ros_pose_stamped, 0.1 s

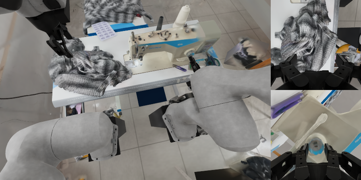R 304 -394 105, 100 5 -1, -3 69 72, 36. L 340 234 320, 3 0 -100, -100 -1 -3, 85. Camera -6 34 660, 31 -6 -95, -20 -98 0
right_pose: {position: {x: 0.3042, y: -0.3937, z: 0.1052}, orientation: {x: 0.261, y: 0.660, z: 0.293, w: 0.641}}
right_gripper: {position: 0.0363}
left_pose: {position: {x: 0.3404, y: 0.2345, z: 0.3199}, orientation: {x: -0.710, y: 0.704, z: -0.011, w: 0.008}}
left_gripper: {position: 0.0849}

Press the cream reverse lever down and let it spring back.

right_pose: {position: {x: 0.2889, y: -0.3650, z: 0.1100}, orientation: {x: 0.195, y: 0.717, z: 0.282, w: 0.607}}
right_gripper: {position: 0.0003}
